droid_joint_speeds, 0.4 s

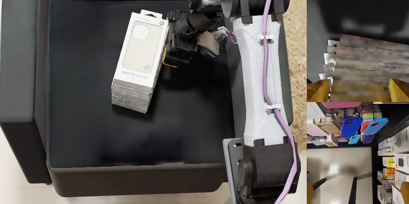R joints -13 77 98 -83 -6 -11, 274 -254 617, 47 0 -88, -1 -100 -1, 93. L joints 93 158 87 -15 -22 102, -82 624 92, -37 5 -93, -15 -99 1, 61. Camera -271 14 1236, 11 38 -92, 99 -9 8

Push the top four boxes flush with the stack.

[0.00, 0.00, 0.00, 0.00, 0.00, 0.00, 0.00, 0.00, -0.01, -0.01, 0.00, 0.00, 0.01, 0.24]
